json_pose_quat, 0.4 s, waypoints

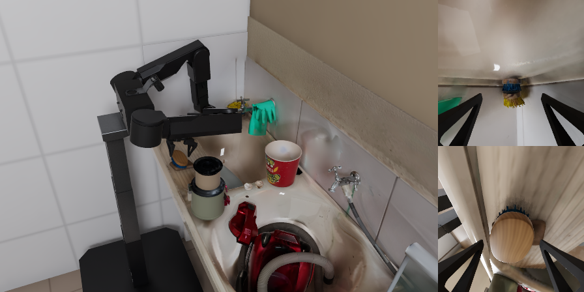R 192 67 279, -29 -23 -93, 94 10 -32, 96. L 501 292 310, 74 27 -62, -34 94 -1, 99. Camera -212 -1445 1393, 31 76 -56, 93 -38 0
{"right": {"position": [0.192, 0.067, 0.279], "rotation": [0.034, -0.646, -0.739, 0.186], "gripper": 0.096}, "left": {"position": [0.501, 0.292, 0.310], "rotation": [0.432, -0.158, 0.885, 0.074], "gripper": 0.099}}

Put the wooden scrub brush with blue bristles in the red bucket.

{"right": {"position": [0.185, 0.069, 0.269], "rotation": [0.036, -0.645, -0.738, 0.194], "gripper": 0.054}}
